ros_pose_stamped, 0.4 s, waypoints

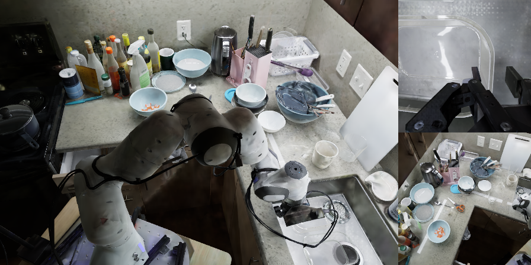R 370 -533 -82, 9 -16 -98, -49 85 -19, 38. Camera -285 -382 1015, 64 24 -73, 35 -94 0
pose: {position: {x: 0.3699, y: -0.5330, z: -0.0821}, orientation: {x: -0.256, y: 0.962, z: -0.090, w: 0.024}}
gripper: {position: 0.0380}

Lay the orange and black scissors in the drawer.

pose: {position: {x: 0.3687, y: -0.5270, z: 0.0335}, orientation: {x: -0.256, y: 0.962, z: -0.089, w: 0.023}}
gripper: {position: 0.0373}
